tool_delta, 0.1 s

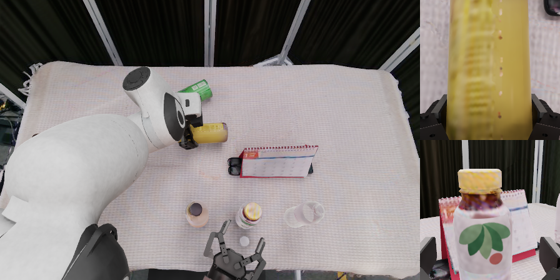R 95 707 30, 47 3 88, 88 1 -47, 85. L -45 793 328, 33 94 -1, 8 -4 -100, 60. Camera 867, 1 93 36, 100 -1 0

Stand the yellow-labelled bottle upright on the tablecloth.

R500500500 L493528477491487481460
